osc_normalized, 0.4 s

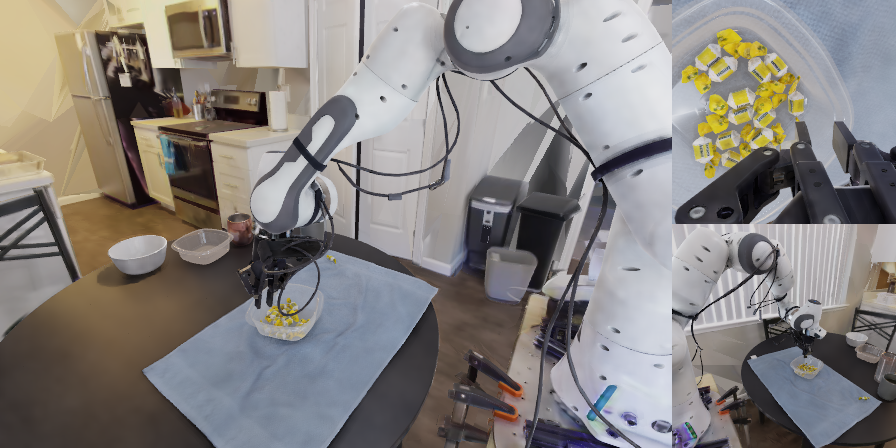R 636 143 87, 7 19 -98, 37 91 20, 23. Camera 128 581 568, 52 -75 -40, -82 -57 0

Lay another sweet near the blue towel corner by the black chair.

[-0.001, 0.008, -0.172, 0.021, -0.009, 0.006, 0.46]
